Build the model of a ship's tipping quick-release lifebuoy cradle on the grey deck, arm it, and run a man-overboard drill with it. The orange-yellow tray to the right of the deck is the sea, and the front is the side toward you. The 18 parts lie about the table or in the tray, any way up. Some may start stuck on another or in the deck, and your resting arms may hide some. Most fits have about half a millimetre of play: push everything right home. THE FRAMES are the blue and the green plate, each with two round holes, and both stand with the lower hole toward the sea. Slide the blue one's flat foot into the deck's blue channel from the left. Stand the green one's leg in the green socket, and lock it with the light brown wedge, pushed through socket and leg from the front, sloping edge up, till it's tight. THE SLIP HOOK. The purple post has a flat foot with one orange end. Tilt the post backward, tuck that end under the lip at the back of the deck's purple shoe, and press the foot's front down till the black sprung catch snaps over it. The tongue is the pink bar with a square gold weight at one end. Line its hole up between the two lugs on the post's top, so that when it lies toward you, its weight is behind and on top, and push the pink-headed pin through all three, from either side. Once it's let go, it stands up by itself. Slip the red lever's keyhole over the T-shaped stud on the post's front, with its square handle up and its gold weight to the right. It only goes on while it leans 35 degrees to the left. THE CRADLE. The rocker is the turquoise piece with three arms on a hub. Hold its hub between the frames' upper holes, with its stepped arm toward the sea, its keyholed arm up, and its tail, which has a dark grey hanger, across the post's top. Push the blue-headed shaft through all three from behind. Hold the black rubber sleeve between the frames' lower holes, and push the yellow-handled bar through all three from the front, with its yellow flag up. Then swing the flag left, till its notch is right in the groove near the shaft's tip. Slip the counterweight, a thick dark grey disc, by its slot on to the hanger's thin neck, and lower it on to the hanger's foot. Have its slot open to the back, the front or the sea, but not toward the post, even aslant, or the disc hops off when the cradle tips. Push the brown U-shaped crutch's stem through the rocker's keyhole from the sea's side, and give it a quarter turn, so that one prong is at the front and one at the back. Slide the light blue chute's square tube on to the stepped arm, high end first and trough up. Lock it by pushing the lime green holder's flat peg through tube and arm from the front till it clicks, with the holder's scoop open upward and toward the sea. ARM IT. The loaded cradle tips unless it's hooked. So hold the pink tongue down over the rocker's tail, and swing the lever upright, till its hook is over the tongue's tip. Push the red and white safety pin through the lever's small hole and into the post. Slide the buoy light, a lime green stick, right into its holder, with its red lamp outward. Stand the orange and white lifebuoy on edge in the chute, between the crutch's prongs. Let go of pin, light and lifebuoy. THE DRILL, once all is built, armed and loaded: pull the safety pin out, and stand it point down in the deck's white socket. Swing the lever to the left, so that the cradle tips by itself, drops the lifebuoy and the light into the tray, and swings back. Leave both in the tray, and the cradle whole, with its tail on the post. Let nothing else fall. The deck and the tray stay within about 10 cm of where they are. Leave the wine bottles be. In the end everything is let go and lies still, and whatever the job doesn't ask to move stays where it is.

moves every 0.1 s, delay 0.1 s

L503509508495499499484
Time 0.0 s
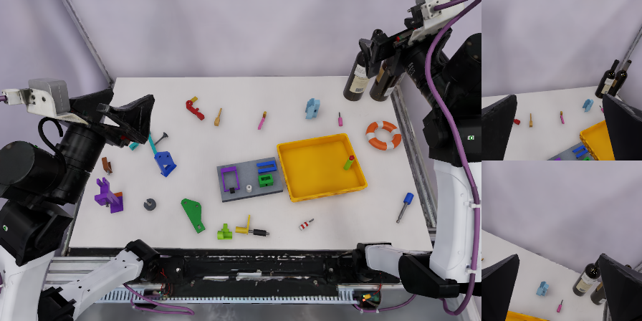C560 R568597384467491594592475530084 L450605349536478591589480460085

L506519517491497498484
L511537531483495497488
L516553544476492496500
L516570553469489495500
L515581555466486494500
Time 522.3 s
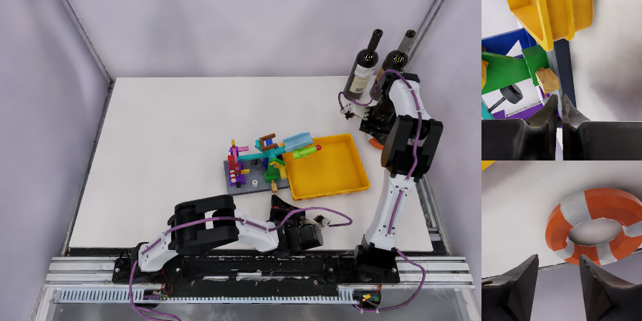C560 R616732407501600499537500593043 L524731353512546588491589455000

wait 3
L500500501
L500500503
L500500507
L500499509500501499500
L500499513
L499499514
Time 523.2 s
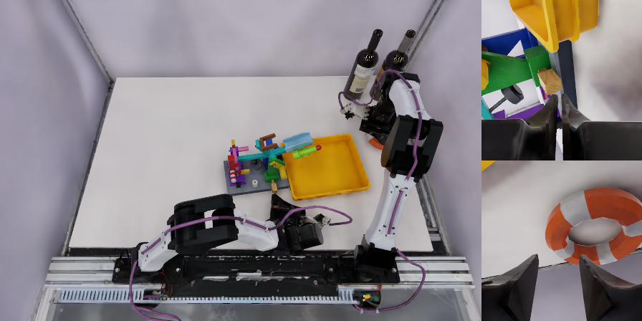C560 R616732407501600499537500593043 L524730355512545589493589456000

L498500512
L498502509
L497504508
L497504508
L496506507
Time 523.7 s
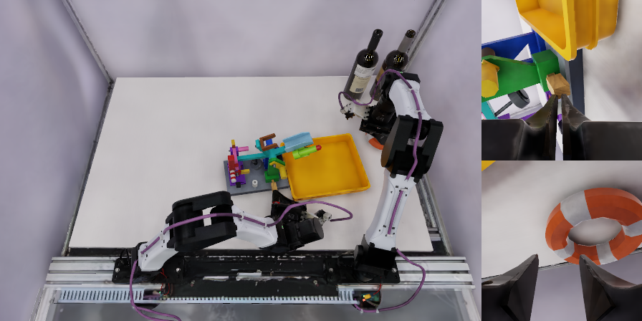C560 R616732407501600500537500593043 L525729357513545589493590456000

L495508506
L494509506
L494509506
L493510506
L493510506
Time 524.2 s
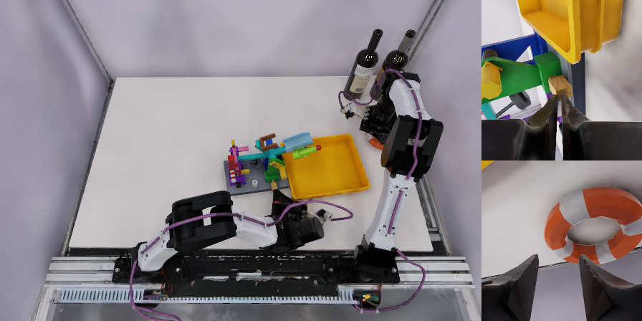C560 R616732407501600500537500593043 L525729357513544589494590456000

L493510505
L493510505
L493509505
L493509505498500502500
L493509505498499503500
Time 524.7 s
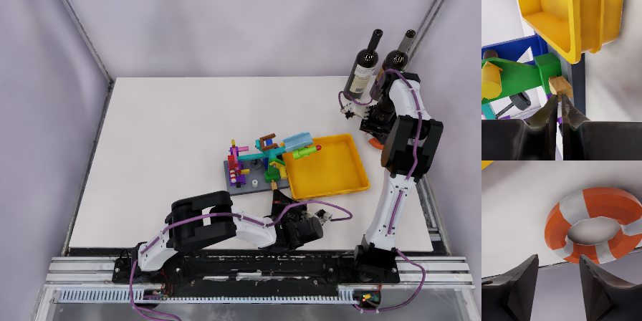C560 R616732407501600500537500593043 L526729357515544589494590457000

L494509504498499503500
L494509504498499503500
L494509504498499503500
L494509504498499503500
L494509504498499503500
L494509504498499503500
L494509504498499503500
L494509504498499503500
L496505501499499502500
L499502497499499501500
L496506498499499502500
L493509499498498503500
L492508503498498503500
L491508507498498503500
L491505509498498503500
L491503511498498503500
L491504510498498503500
L491505510498498503500
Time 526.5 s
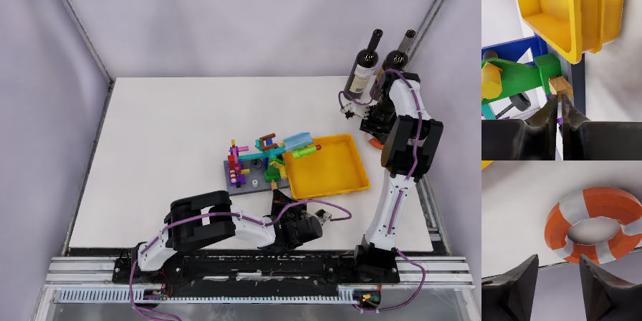C560 R616732407501600500537500593043 L526729357516545588494589456000

L491508508499497504500
L491510507499497504500
L490510507500497504500
L491510507500497504500
L491510508500497504500
L491510508500497504500
L491510507500497504500
L490510508499497504500
L490510508500497504500
L491510507500497504500
L491510507500497504500
L491510507499497504500
L490510508500497504500
L491510507500497504500
L491510507500497504500
R501504499 L491510507499497504500
R503508499 L490510508500497504500
R504514497500501501500 L491510507500497504500
R503521495 L491510507500497504500
R504528494 L490510508500497504500
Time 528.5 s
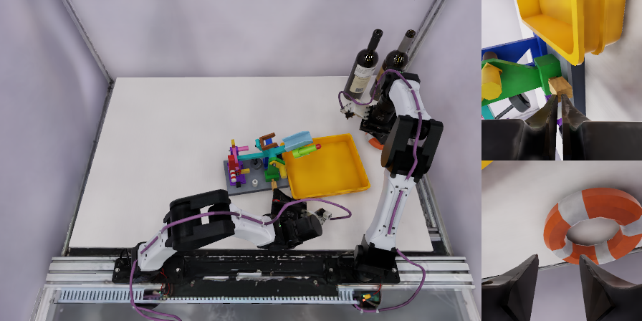C560 R616733407501600500537500593043 L526729358516545588494589455000

R506531495501501501500 L491510507499497504500
R508526497 L491510507500497504500
R508523499 L490510507500497504500
R506514501 L491510507500497504500
R504510501 L491510508499497504500
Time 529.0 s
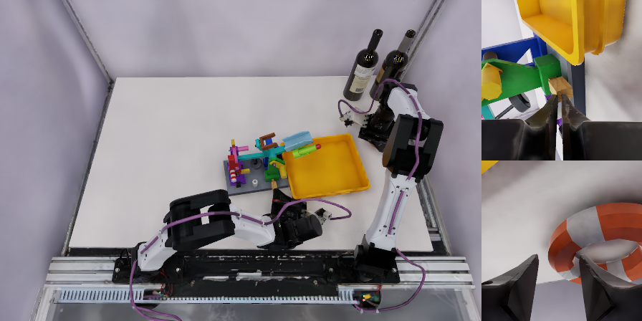C560 R617741405501600500539500592043 L526729358516545588494589455000

R502509499 L491510507499497504500
R501508497 L490510507500497504500
R501508496 L490510508500497504500
R501508496 L491510507500497504500
R501507496 L490510507500497504500
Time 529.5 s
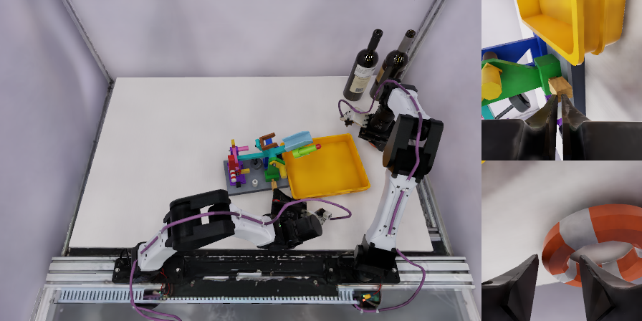C560 R617741406501600501538499592043 L526729358516545588494589455000

R502504498 L490510508499497504500
R501502499 L491510507499497504500
L490510507500497504500
L490510507500497504500
L491510507500497504500
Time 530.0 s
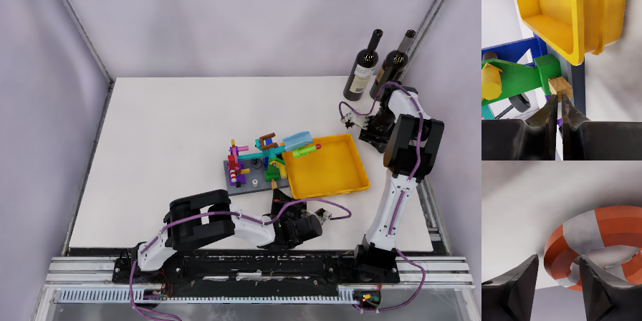C560 R618743405500600501538499592043 L526729358516545588494589455000

L490510508499497504500
L490510507499497504500
L491510507500497504500
R500500500499500500460 L490510507500497504500
R499500500499500500460 L490510507500497504500
R500500500499500500468 L490510508499497504500
R500500500500500500472 L490510508499497504500
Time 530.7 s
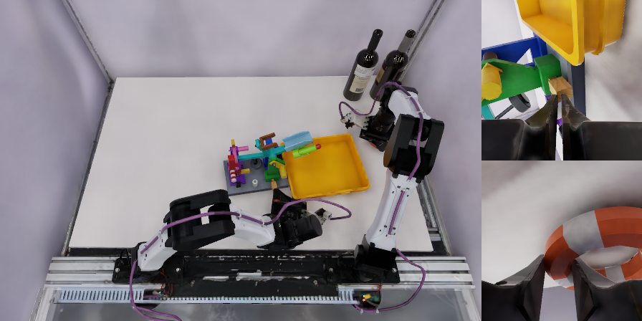C560 R618743405500600501538499592028 L526729358516545588494589455000

R500500501500500500472 L490510507500497504500
R500500501500500500472 L490510507500497504500
L490510508499497504500
L490510507499497504500
L490510507500497504500
L490510507500497504500
L491510507500497504500
L490510507499497504500
L490510508499497504500
L491510507500497504500
L491510507500497504500
L490510507500497504500
L490510508499497504500
